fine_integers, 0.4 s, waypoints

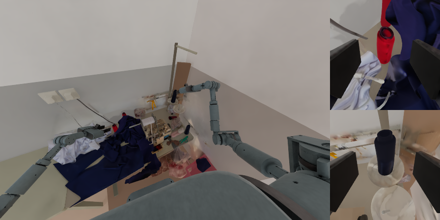R 755 -426 408, 76 14 -64, 8 -99 -13, 66. L 722 280 157, 59 -50 -64, -64 -77 1, 59. Base. Head -19 45. Camera 115 -18 880, 66 -28 -69, -33 -94 6
75531,-42621,40824,-27167,-230,-12571,6569,72221,28014,15687,24472,-8839,11428,5935,0,0,0,-3306,7839

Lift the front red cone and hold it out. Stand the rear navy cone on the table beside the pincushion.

80023,-41776,36359,-26922,-314,-13308,6628,75701,25317,12046,24504,-8854,11454,5388,-6,-1,3,-3286,7828
